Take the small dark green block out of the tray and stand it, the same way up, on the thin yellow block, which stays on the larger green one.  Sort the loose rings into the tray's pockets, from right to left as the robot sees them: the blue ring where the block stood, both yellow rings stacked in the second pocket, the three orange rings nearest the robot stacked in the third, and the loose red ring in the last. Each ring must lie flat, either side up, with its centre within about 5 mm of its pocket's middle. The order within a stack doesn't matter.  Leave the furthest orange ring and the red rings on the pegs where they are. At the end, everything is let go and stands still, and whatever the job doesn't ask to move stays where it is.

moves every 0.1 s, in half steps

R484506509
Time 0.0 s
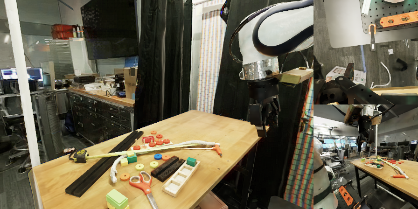C515 R584553360519597486420507440082e635471270

R465510520502496502500
R426522542502492506500
R393532561504488508500
R366538575503484510500
R352542585503482510500
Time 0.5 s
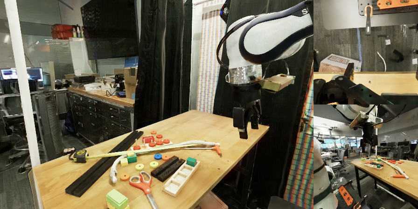C515 R571558368515599491424506435082e630465279

R343542592503478512500
R341544594503476514500
R341544596503474514500
R341544596503472514500
R345546594501474514500
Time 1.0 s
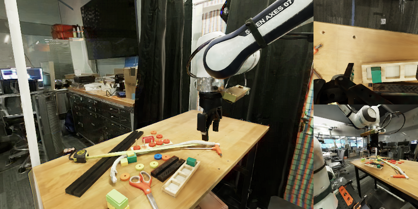C515 R544566383507600498434503425082e615458299

R349550591501476514500
R374556578501480510500
R397562565502484508500
R430558545500488506500
R455550528500492506500
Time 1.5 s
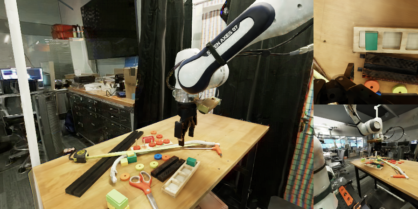C515 R527577393502600500442501419082e600458314

R473528519500494506500
R481510513500496506500
R484498509
R486492509
R486492507
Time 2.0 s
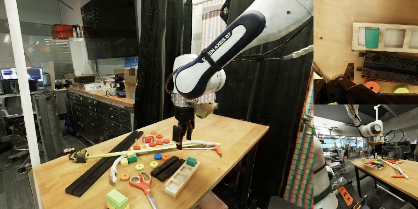C515 R525580394502600500443501418082e597459317

R488494507
R490496507
R494498506
R498500504
hold
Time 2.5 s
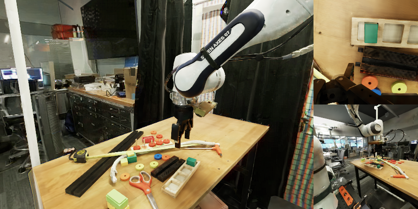C515 R524579395500600500444500417082e597459317

hold
hold
hold
hold
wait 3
R514516497500500498468
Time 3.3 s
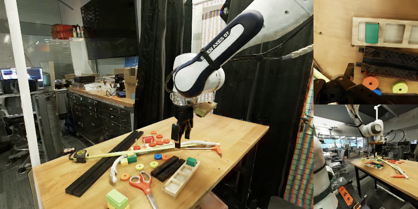C515 R524579395500600500443500418080e597459318

R530530494500500498469
R549558490500500500472
R563580487500500500481
R553586487500500500491
R539582486
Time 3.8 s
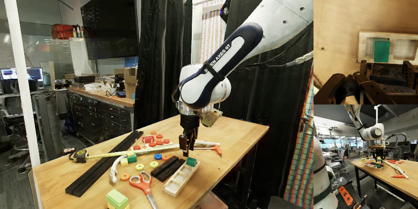C515 R530588395500600500443500418050e596459319

R521564489
R510550491
R506530492
R506516494
R506506492
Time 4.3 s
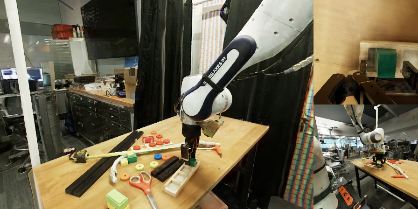C515 R532597394500600499443500418050e592461323

R506502492
R506502492
R506502492
R506502492
R504500494
R502498494
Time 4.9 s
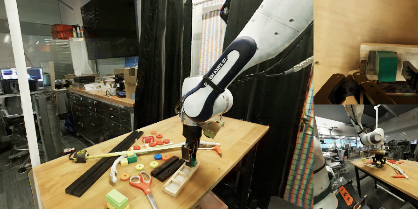C515 R533598394500600499443500418050e593461323

R500496496
R500494496
R500494496
R500496498
hold
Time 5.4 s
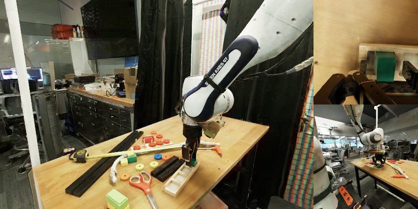C515 R533598394500600500443500418050e593461322

hold
hold
hold
R500500500500500500460
R500500500500500500460
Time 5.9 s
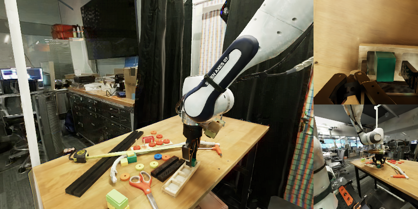C515 R533597394500600500443500418042e593461322

R500500500500500500460
R500500500500500500463
R500500500500500500472
R500500500500500500477
R500500500500500500477
R500500500500500500477
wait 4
R500492500
R498482502
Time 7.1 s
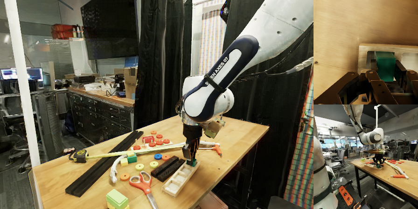C515 R533597394500600500443500418023e594460322

R498470502
R500460500
R500442498
R502428498
R480408505
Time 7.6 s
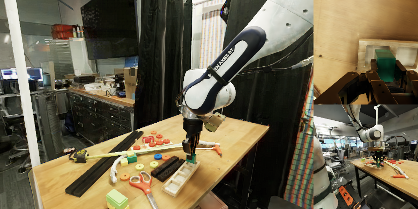C515 R532590394498600500444499417023e596459319

R459392512
R413402524
R372420532
R338450538498504494490
R320478545496504494490
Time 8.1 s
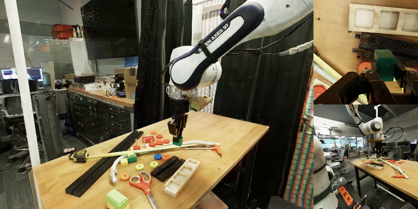C515 R519573396497600502445500416023e597459317

R309498553494504492490
R307508558494506492490
R309508562494506492490
R311506563496506492490
R333504558496506494490
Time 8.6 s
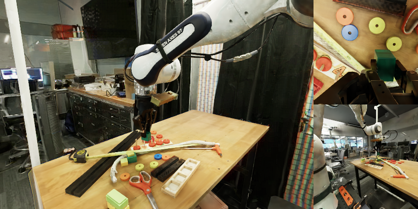C515 R484570403497600501445499416023e576469331

R351504553498506494490
R388504544498506494490
R414504538498506492490
R446506529498506492490
R469506524500506494490
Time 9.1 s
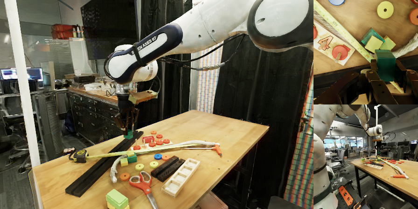C515 R466570408498600499446498416023e563479338

R483508519500506494490
R491506514500506494490
R495506512500506494490
R498506510500506494490
R498506510502504494490
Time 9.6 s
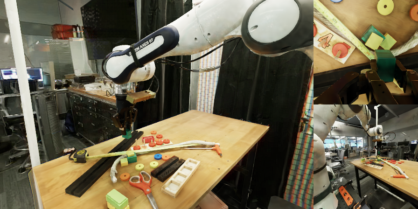C515 R465570409499600499444499417023e562481340

R498504510
R498502508
R500500504
hold
hold
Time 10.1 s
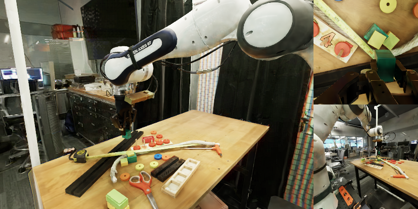C515 R465571410501600500443500418023e560483341

hold
R502498496
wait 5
R508516496500518500490
R514532493500536500490
R516550491500558500490
R518560493502572502490
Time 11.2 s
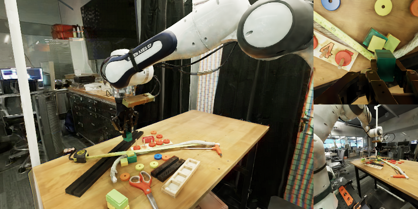C515 R466574409502600499430501429023e560483341

R514568495502570504490
R508570494502562504490
R504560494500542504490
R498548496500526506490
R494538498500514506490
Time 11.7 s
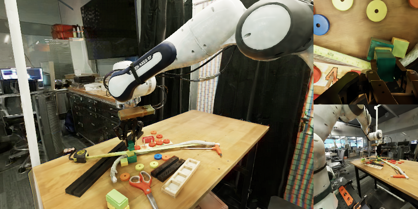C515 R468584408503600500412502452023e560483340

R492532500500508506490
R492524502500506506490
R492518502500504506490
R492514502500504506490
R492512502500504506490
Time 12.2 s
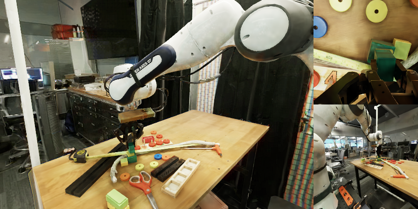C515 R469587408503600500412502453023e559484340

R492510502500504506490
R492510502500504506490
R494510500
R496508500
R498504500
